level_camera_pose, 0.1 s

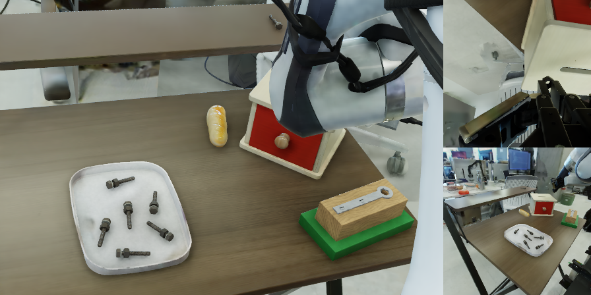R 267 523 825, 18 79 59, -96 1 29, 11. Camera 690, 9 63 77, 99 -15 0
R567631456518579559404501529011

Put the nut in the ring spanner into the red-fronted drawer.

R561630463526569568407501536000
